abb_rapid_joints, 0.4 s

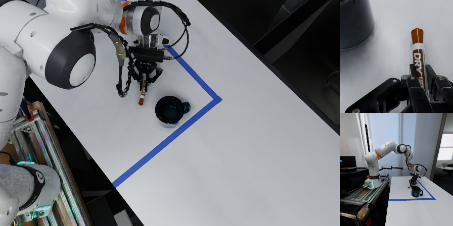R joints 28 57 2 -88 -19 103 -10, 455 186 19, -41 -55 -72, -79 62 -2, 17. Camera 366 -198 981, 13 24 -96, 88 -47 0
MoveAbsJ [28.5,57.4,1.7,-87.8,-18.9,103.0,-10.0], vmax, fine, tool0;
g_MoveTo 17.2;

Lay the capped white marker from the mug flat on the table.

MoveAbsJ [28.5,57.6,1.7,-87.6,-18.9,103.0,-10.0], vmax, fine, tool0;
g_MoveTo 4.9;
